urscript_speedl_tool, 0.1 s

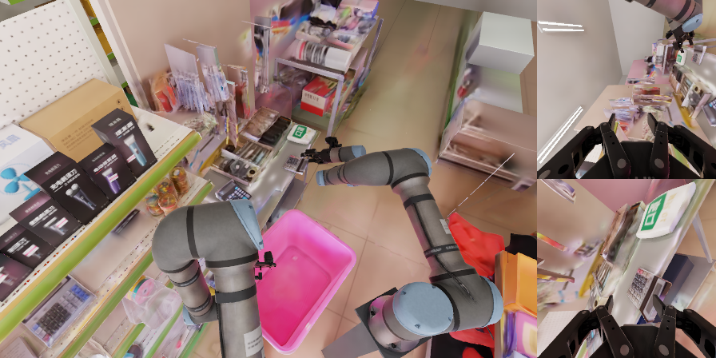R 199 1096 994, -74 55 39, 64 76 15, 77. L -80 765 454, 0 -22 97, -3 97 22, 66. Camera 1186, 0 79 61, 100 0 0

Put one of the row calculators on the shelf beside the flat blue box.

speedl(in_tool([0.000, 0.015, -0.015, 0.06, 0.04, 0.26]), a=5) # right
rq_move(32) # right
speedl(in_tool([0.057, -0.006, -0.008, 0.06, 0.18, -0.04]), a=5) # left
rq_move(66) # left
